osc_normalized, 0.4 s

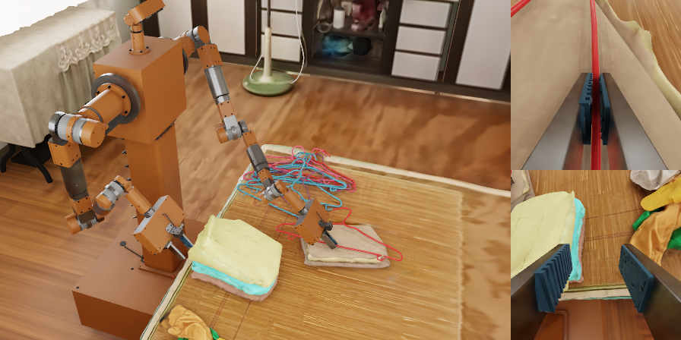R 294 -347 222, 57 11 -81, -6 -98 -17, 41. L 685 30 46, 71 -2 -71, -2 -100 1, 5. Camera 915 -1411 1350, -28 78 -56, 94 34 0

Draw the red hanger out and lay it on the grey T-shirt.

[0.000, 0.000, 0.000, 0.000, 0.000, 0.000, 0.05, -0.001, -0.005, 0.015, -0.005, 0.003, -0.010, 0.52]
